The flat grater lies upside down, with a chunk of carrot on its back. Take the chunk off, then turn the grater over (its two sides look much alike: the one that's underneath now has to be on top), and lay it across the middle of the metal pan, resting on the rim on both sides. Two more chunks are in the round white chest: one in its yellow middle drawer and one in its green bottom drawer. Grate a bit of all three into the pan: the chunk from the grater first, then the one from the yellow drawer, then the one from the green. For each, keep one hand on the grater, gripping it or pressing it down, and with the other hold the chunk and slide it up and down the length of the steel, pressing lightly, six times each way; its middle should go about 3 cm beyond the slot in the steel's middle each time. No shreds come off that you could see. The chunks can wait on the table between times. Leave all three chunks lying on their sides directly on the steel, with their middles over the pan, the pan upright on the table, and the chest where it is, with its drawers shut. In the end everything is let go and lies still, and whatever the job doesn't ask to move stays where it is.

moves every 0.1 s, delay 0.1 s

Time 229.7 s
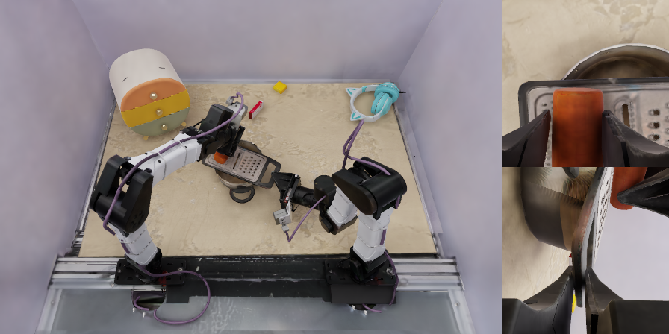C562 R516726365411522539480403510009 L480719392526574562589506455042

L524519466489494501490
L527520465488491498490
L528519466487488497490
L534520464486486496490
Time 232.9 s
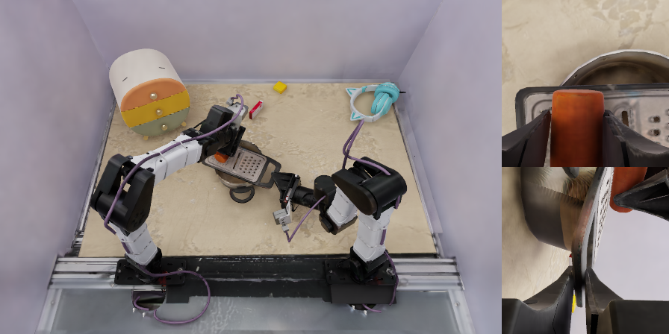C562 R516726365411522539480403510009 L481720393528573563589505455042

L521517462487494502490
L527518461486491499490
L528518464486488497490
L533517464486486496490
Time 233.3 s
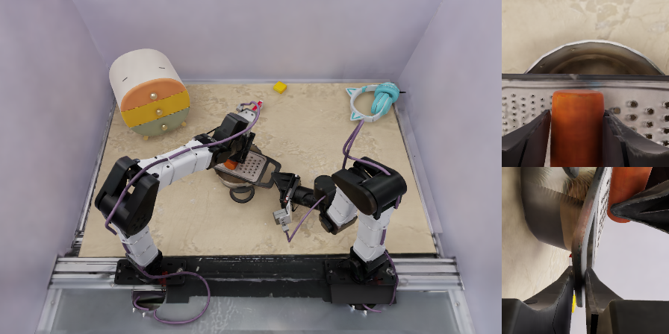C562 R516726365411522539480403510009 L489721387524573563592504460042

L528517467487488497490
L502517481489496501490
L475514495491503506490
L459514505492509509490
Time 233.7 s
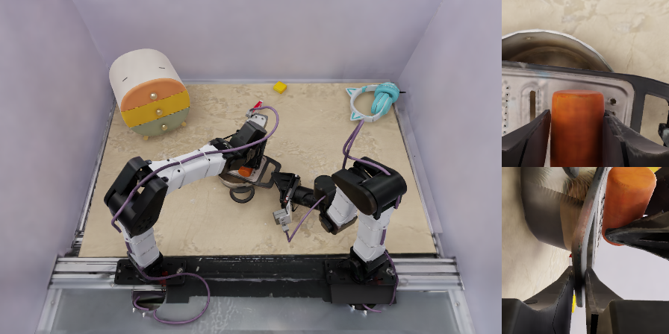C562 R516726365411522539480403510009 L498721382524574563595497468042

L456514505493510510490
L455513504494510511490
L461511499495509510490
L465512498495508509490
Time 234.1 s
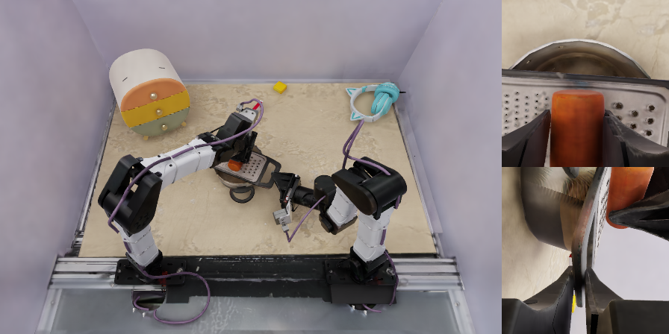C562 R516726365411522539480403510009 L490721387525575561593499463042

L467512497494507508490
L470510496494506508490
L473510495494505507490
L476511494494505507490
